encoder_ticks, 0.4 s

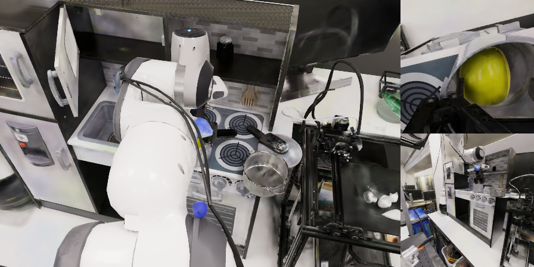R joints 17 26 -13 -81 6 104 20, 678 81 574, -3 1 -100, 31 95 0, 75. Camera 51 -51 1294, 68 12 -73, 17 -99 0
2236,2348,1902,1130,2116,3236,2276,75

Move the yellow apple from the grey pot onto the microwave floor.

2247,2322,1899,1091,2108,3263,2299,54
